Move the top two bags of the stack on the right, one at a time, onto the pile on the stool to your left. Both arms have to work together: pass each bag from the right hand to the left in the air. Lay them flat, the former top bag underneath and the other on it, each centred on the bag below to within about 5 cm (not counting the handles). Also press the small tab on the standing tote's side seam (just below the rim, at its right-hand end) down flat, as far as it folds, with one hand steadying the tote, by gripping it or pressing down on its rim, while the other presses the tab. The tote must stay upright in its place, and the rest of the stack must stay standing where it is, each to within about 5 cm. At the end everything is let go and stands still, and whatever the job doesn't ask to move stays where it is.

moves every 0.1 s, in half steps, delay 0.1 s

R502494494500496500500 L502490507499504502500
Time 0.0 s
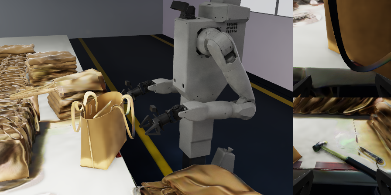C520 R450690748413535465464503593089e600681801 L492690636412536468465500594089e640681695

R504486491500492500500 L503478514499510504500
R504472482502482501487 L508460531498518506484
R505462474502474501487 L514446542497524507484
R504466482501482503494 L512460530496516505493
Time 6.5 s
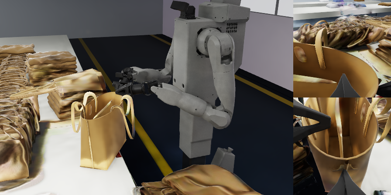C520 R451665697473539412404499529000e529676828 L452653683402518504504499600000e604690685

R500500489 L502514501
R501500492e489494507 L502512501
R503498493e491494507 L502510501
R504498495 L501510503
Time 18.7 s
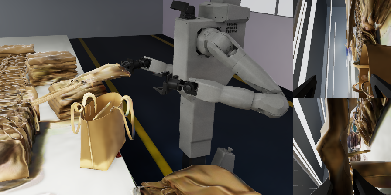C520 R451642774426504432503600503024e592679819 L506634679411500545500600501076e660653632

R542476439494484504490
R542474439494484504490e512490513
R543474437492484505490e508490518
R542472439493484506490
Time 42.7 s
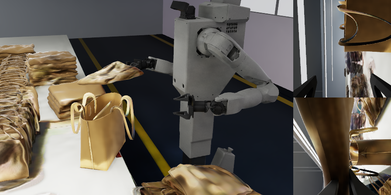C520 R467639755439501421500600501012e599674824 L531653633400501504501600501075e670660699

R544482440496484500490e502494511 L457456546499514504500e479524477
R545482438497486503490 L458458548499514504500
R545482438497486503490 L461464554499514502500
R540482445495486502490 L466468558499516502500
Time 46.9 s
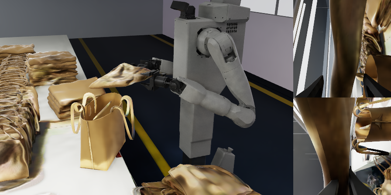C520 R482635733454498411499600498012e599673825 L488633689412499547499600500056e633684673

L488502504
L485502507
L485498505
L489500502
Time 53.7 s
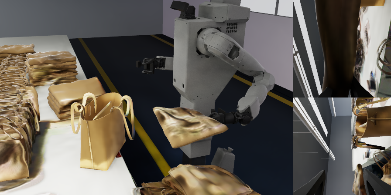C520 R490635749454497411499600497054e614659836 L568667610405500470502600495018e671650721

L531562490e514492486
L533566491501498498490
L535564487
L533562487500496500490
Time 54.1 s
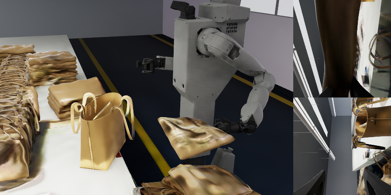C520 R490635749454497411499600497054e614659836 L576679608405500468502600494018e672650720

L530562488
L530562488500498500490e508502479
L532560489e509502476
L533560487498498499490
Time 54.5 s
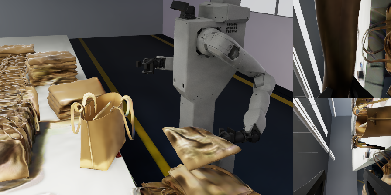C520 R490635749454497411499600497054e614659836 L582691606406499466502600493018e671652718

L535560486
L533562487500496500490
L530564488
L528562487500498500490
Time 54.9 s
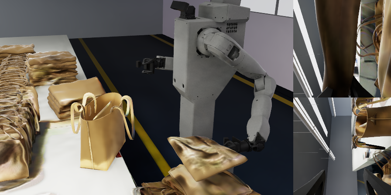C520 R490635749454497411499600497054e614659836 L589704604407499464502600492018e671654714

L523564489
L519560490
L509540493
L507530494
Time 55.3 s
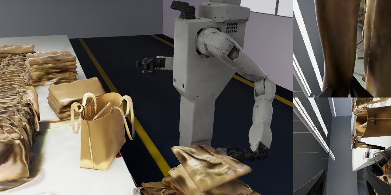C520 R490635749454497411499600497054e614659836 L594716602407499463502600492018e669657710

L503526497e488516493
L503532497e486516492
L503528497
L504512500
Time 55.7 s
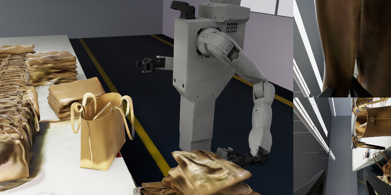C520 R490635749454497411499600497054e614659836 L595722601407499463503600491018e667660708

L504512501
L503514499
L503516499
L501514498
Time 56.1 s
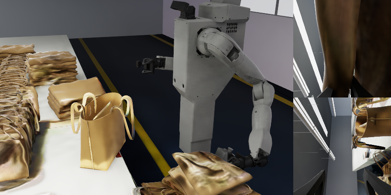C520 R490635749454497411499600497054e614659836 L595724602407499463502600492018e667661707

L501510498
L501508498
L501506498
hold
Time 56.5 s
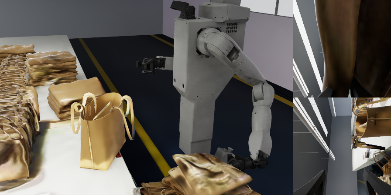C520 R490635749454497411499600497054e614659836 L596726602407499463502600492018e666662706

hold
hold
hold
hold
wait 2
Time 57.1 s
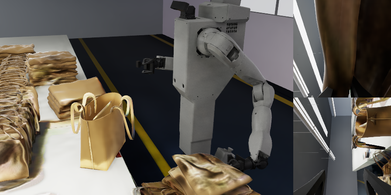C520 R490635749454497411499600497054e614659836 L595727601407499463502600492018e666662705

hold
L500504504
L499508508
L499510508
L497512507
L498514506
L496512505
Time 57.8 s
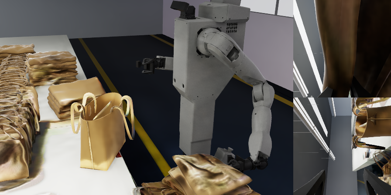C520 R490635749454497411499600497054e614659836 L596729603407499463502600492018e666662705

L494514504
L496514500
L496514499
L496516499
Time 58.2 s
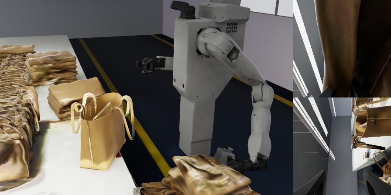C520 R490635749454497411499600497054e614659836 L595731603407498463501600492018e665663705

L496520499
L498520499
L497522501
L497520501499500497486
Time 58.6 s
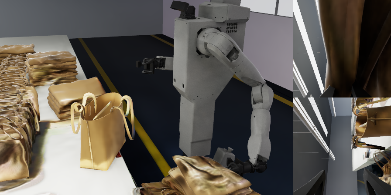C520 R490635749454497411499600497054e614659836 L595733603407498463501600492013e665663703

L498518499497500497491e514494480
L502520501498500495491e515490476
L502522501498500495491
L500500500500500500491
